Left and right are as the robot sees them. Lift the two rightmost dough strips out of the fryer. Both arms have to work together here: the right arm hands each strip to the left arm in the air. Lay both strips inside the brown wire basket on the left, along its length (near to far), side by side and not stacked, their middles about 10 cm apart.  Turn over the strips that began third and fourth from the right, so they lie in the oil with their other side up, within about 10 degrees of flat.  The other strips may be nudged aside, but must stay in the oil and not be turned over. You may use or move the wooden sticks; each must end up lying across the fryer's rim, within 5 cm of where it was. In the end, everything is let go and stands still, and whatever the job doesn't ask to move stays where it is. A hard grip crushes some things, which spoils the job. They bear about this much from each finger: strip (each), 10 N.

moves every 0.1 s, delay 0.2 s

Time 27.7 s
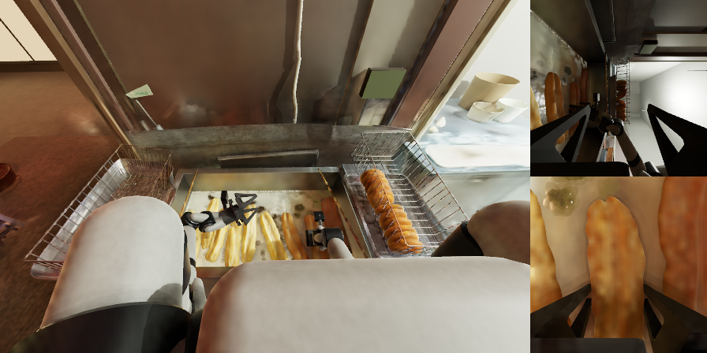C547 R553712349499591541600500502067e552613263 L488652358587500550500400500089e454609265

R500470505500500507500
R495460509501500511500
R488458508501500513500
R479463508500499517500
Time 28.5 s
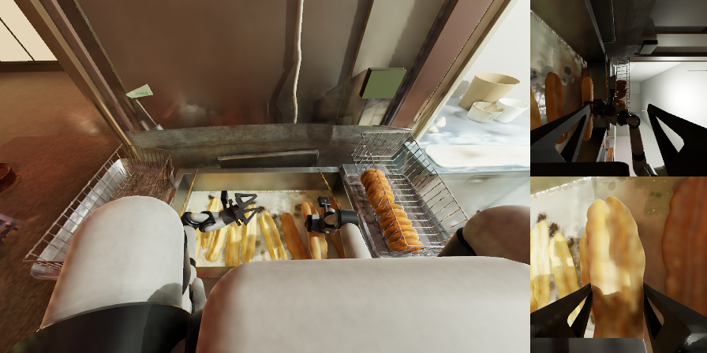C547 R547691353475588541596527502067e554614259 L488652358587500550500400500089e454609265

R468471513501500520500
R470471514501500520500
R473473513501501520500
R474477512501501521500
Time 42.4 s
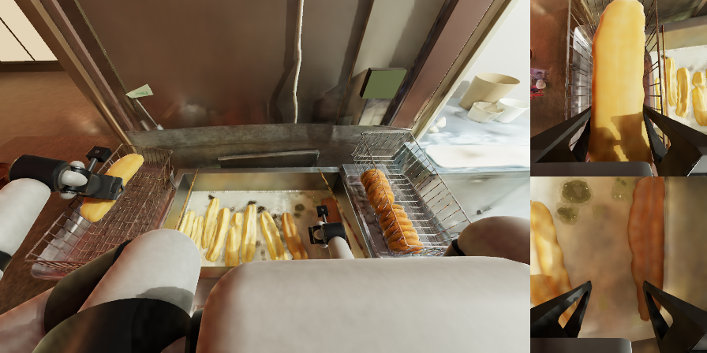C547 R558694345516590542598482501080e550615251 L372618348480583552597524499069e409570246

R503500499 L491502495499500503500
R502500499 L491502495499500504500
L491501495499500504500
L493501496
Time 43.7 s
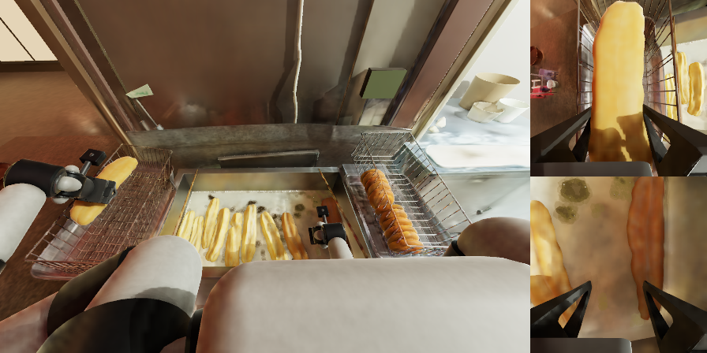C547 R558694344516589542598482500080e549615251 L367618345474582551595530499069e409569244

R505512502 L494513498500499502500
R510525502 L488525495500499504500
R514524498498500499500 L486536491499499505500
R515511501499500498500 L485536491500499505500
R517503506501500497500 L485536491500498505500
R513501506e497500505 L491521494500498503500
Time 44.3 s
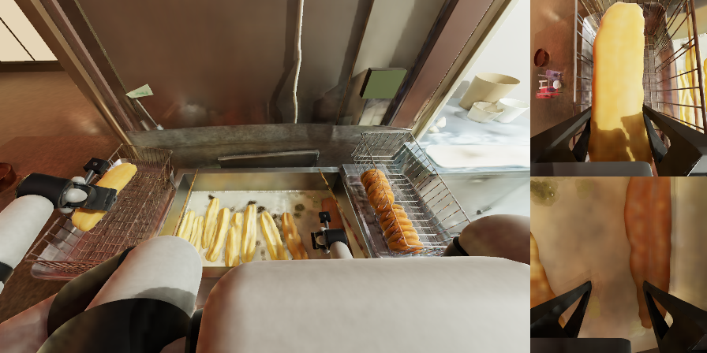C547 R562703343517590540598482500080e550615253 L362627344469580551593536499069e409571244

R512503500500499496500e496500503 L491518500
R510504500500499496500 L487521505502500502500
R511506498499500496500 L485531501500499502500
R509503498499500497500 L492518502
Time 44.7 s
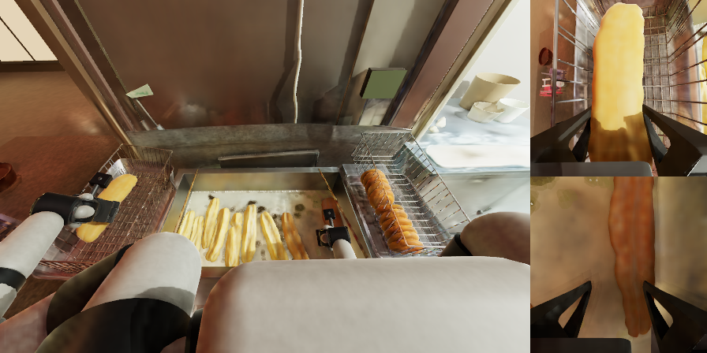C547 R568702346521588543597477499080e550615255 L357638342466579551592540500069e410573245

R511500502500500496500 L493511508
R512500503500500495500 L490514511503500501500
R514502503500500495500e497499506 L490519508
R512505500500500496500e496499506 L496521506
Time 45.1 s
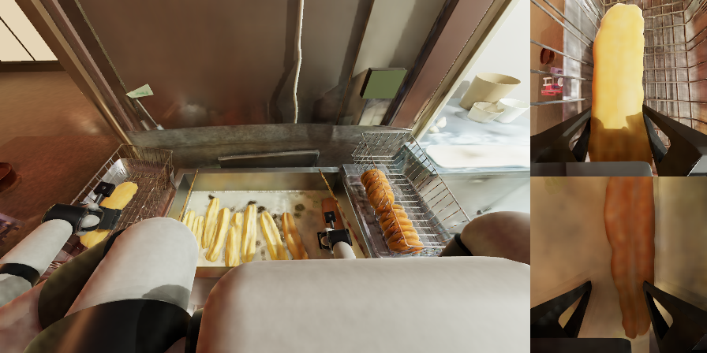C547 R570704344523588541597474500080e550615255 L353647341464579550591541500069e410574249

R505508500 L500509508
R501508502500499499500 L502500508
R504507503 L504499505
R502507503 L504499504
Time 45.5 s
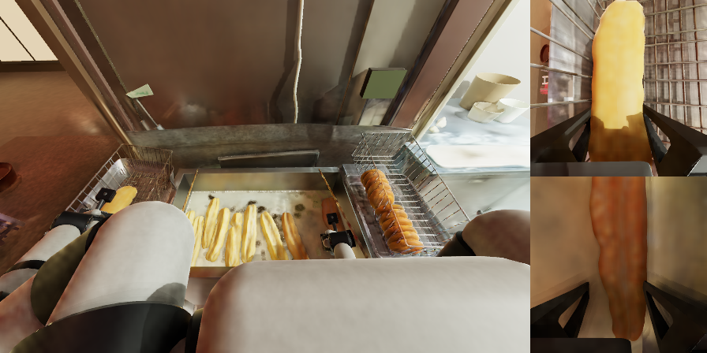C547 R575706344529586541595469500080e550615257 L349655341463579550591541502069e413577255

R501505501 L504501502500501500514
R499504500e494499504 L505502502500501500509
R495502500499500502500e492500502 L504501502
R493501500e499500500 L502501501e502503500
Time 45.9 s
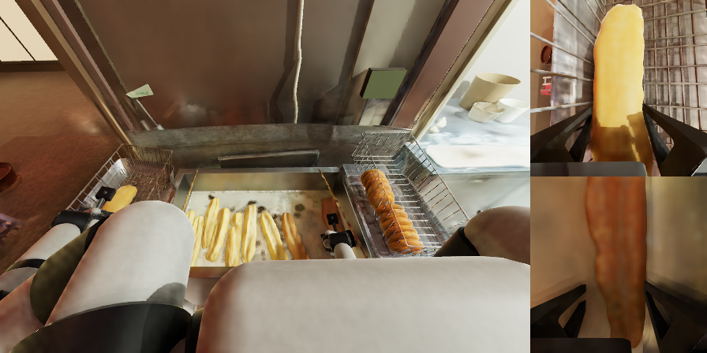C547 R577708345530586542595467500080e550614260 L349654342463578550591541502074e413577256

R491500501500500503500
R488501499500500504500
R490502499e501501498 Le501501500
R489502498499499503500
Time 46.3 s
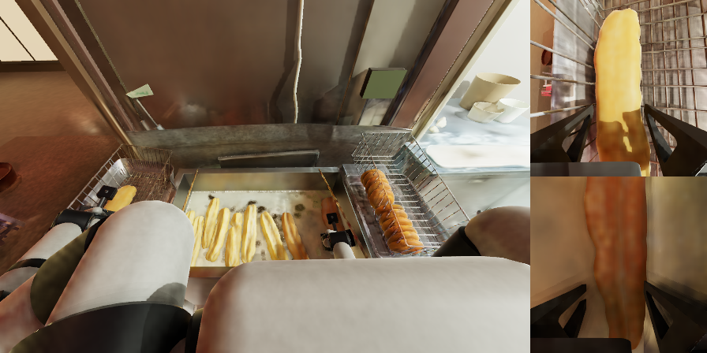C547 R576708345529586542595468499080e549614261 L350654343464578551591542501078e413577256

R487501499499499504500
R489502498499500503500e501501498 Le500501500
R488503498499500504500
R487501498499500504500
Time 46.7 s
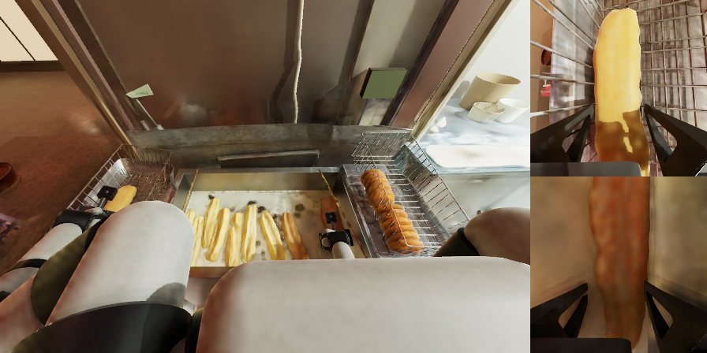C547 R573708346526587542596471499080e549614260 L350654343464578551591542501078e413577255

R490502498499499503500e501501498 Le500501500
R488503497499499504500
R484501498499499505500
R485502497499500505500e502501497 Le500500501
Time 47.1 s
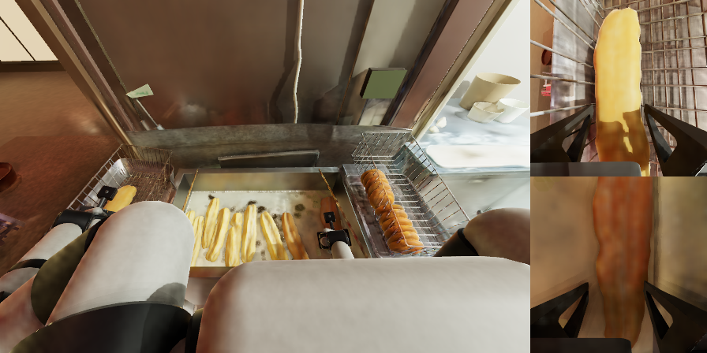C547 R571707346524587542597474499080e549614259 L350654343463578551591542501078e413577255

R485503497499500505500
R487501498499499504500
R489502497499499503500
R490501496499499503510
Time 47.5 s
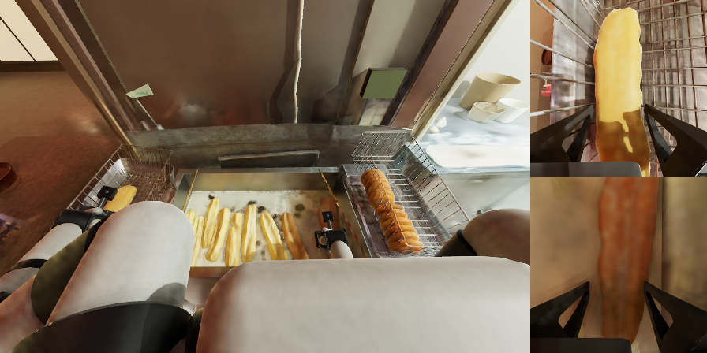C547 R567707346520588543598479499080e549614258 L350654343463578551591542501078e413577255

R493500497499500502510e501501497 Le500500501
R493498497499500502506
R495496498
R495495498
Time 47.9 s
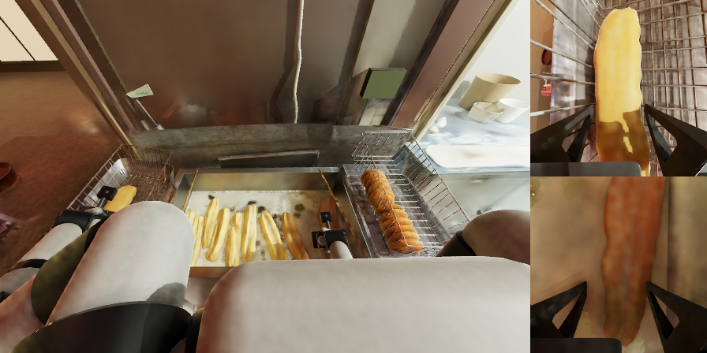C547 R565707346518589542598481499089e549614257 L350654343463578551591542501078e413577255

R494495498
R495498498
R496500498
R497501498
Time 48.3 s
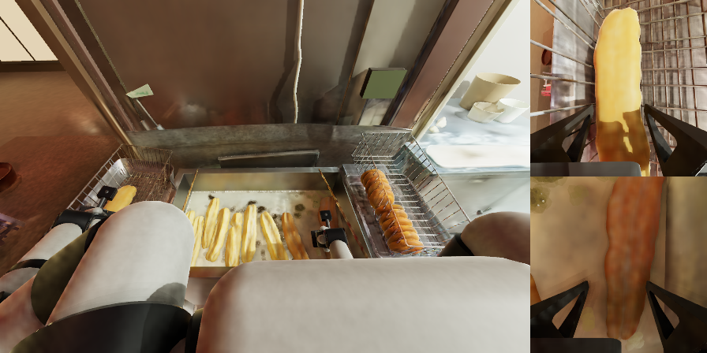C547 R564704346517589542598481499090e548615256 L350654343463578551591542501078e413577255

R497501498
R497501498
R497501498
R498501499
hold
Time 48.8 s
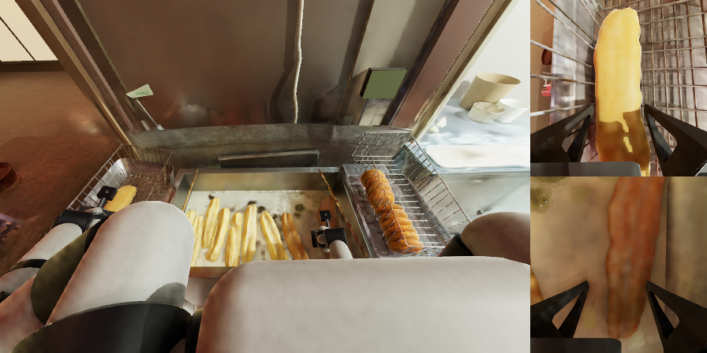C547 R563704345517589542598482499090e548615256 L350654343463578551591542501078e413577255

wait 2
R508502504500503502500 L505488499
R517504508500506503500 L511477497
R519506509500506502500 L511468495
R509505512502503502500 L511469492
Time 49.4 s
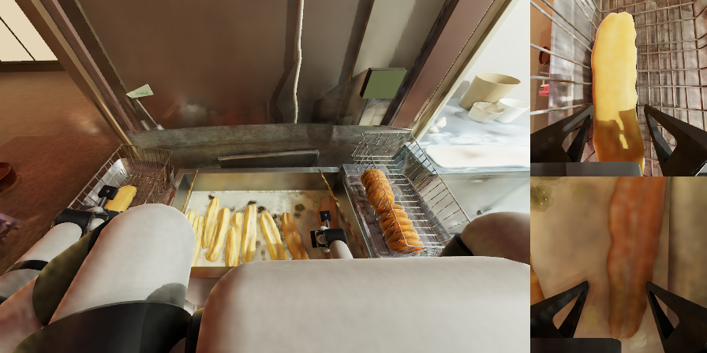C547 R565705345517590540599483497090e549615256 L353651343465578551591540501078e412577253

R502505510502502503500 L512478491
R502507505 L515480494498500495500
R502507504 L517477499499500491500
R499504504 L512483502499501494500
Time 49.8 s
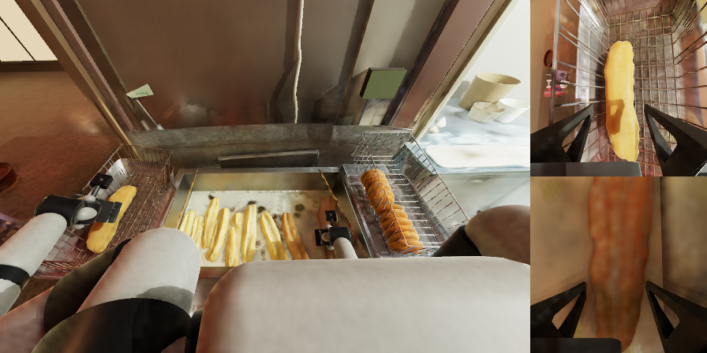C547 R569708347517590540599485493090e550614261 L356638343464577552591542501078e410572246

R499502504 L514483507500501490500
R501503504 L518481507500500483500
R501502503 L511481508501500489500
R501500503501501500495e494499503 L510477513502500490500
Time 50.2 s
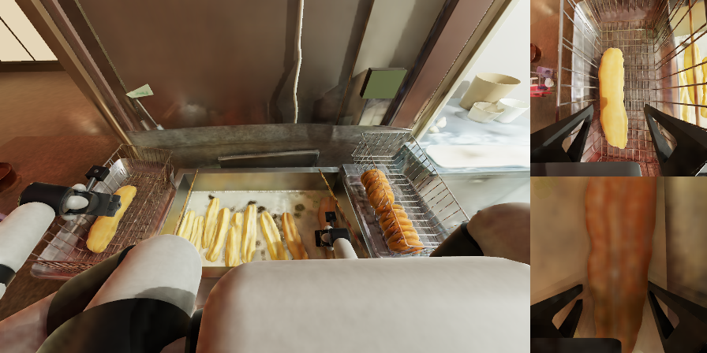C547 R569710347516590540599485493090e550613263 L363631343477583551596527500078e409570245

R501499503501501500495e493499503 L518479512501500484500
R499499503501500501495 L525478515501501482511
R499499502500500501495 L529480517501501484511
R501499501500500500495 L520489511500500490507
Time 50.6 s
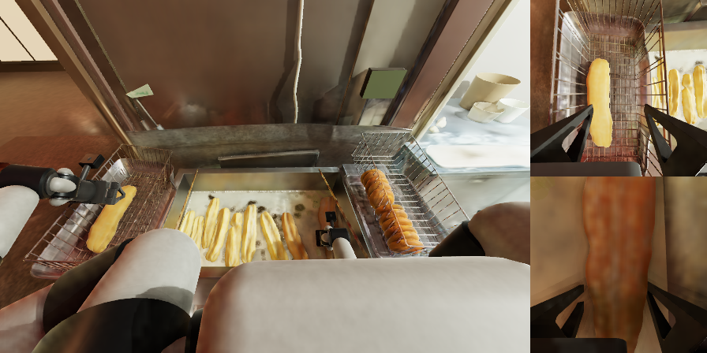C547 R569711347517590540599485492084e549613264 L369624347492585552600510500078e408568247

R501500501500500500495 L521495510500499491500
R501500500500500500495 L528499511500499490500
R500500501500500500495 L535500514501500489500
R500500500500500500495 L523498511501500493500
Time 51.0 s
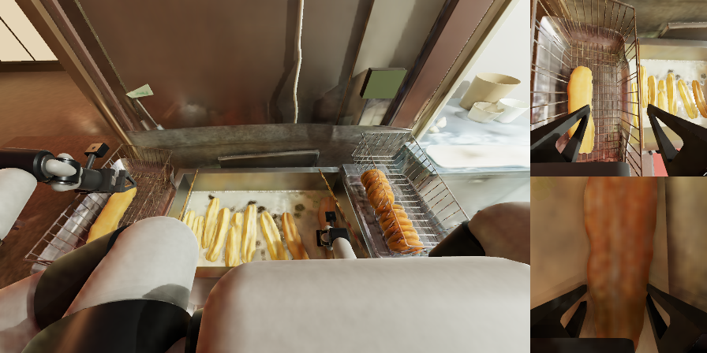C547 R569711348516590540599486492077e548613264 L378618352507585553600493499088e407565252

R500500500500500500495 L524498511501500493500e505510508
R500500500500500500495 L529500512501499491500e507514510
R500500500500500500495 L537503514501500490500
R500500500500500500495 L524501510500500493500
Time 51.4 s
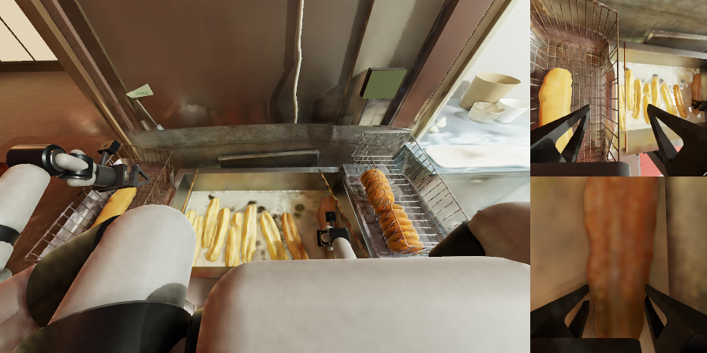C547 R569711348516590540599486492071e548613264 L390619357518583553598478500088e409568255

R500501500500500500508 L524499511501500493500
L529499513501500491500
L537503514500500489500
L524503508500499493500
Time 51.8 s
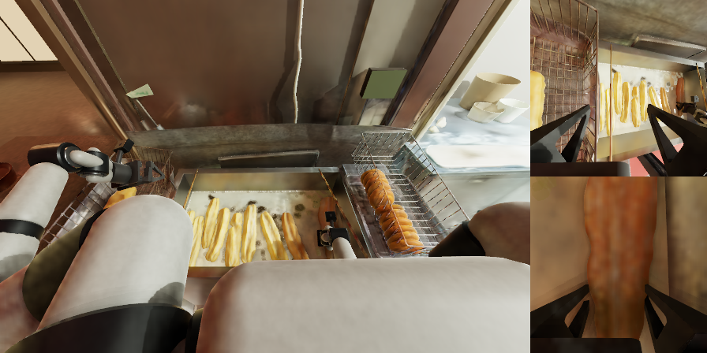C547 R569711348516590540599486492071e548613264 L402620361527580554595468500088e411572259

L522500509501499493500
L529502511500500491500
L537502514500500489500
L524503509500500492500
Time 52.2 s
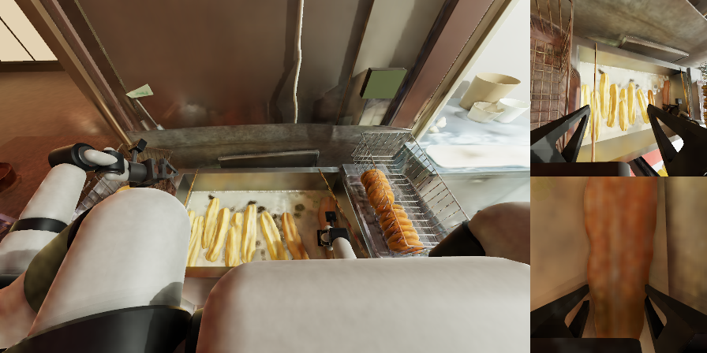C547 R569711348516590540599486492071e548613264 L412621365536576554590457500088e414576262

Re499500500 L509501504500500497500e502502503
R493494501 L514502505500499495500
R493494501e500501495 L514500505501499496500e504504503
R494496502e505501497 L508502502e502502501
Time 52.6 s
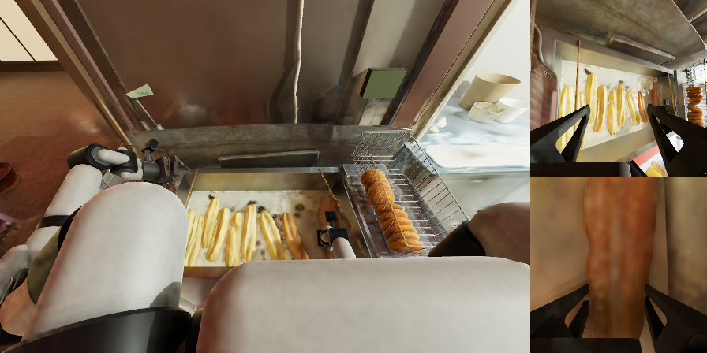C547 R569710348516590540599486492071e548613264 L421622368543572554586449500088e417580265

R491496500500499501500 L515504504500500495500
R495497498e503502494 L514504503500500496500e505505504
R488492502 L524506506500500493500
R491494499 L516503505500500495500
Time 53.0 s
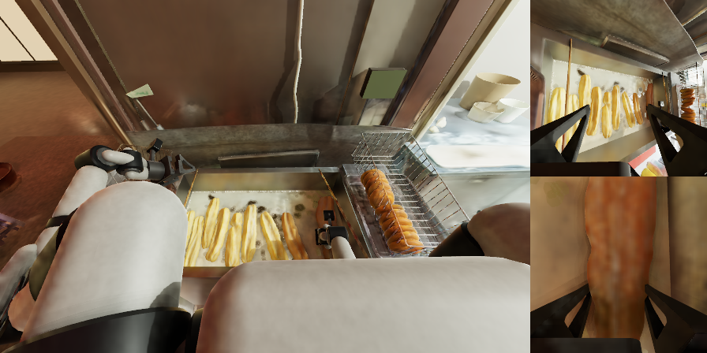C547 R566709348515590540599486492071e548613263 L426623369547570554583444500088e418581266

R494496500e501501496 L510502503500500497500e503502503
R492497498499499503500 L515504504500499494500
R487494499499498505500 L527507506500499490500
R486492502500498505500 L535511506500500488500
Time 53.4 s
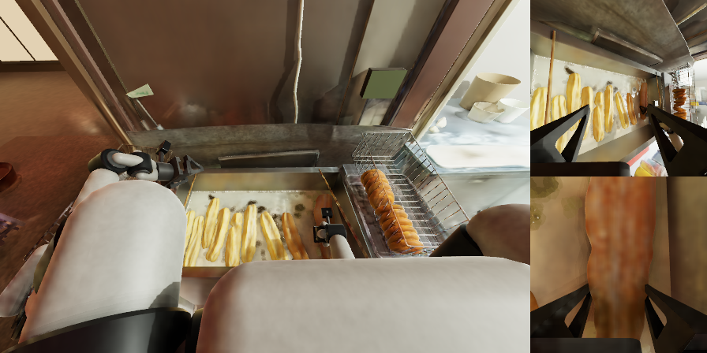C547 R564706349515590541599487493071e548613262 L432625371552566554579439499088e421584267

R489496501501498503500e500501496 L521507503500500493500e507507503
R488496499500498504500 L519508503500500491500
R485494498499498505500 L526511502499500487500
R485493501500498505500 L527512501499501487500
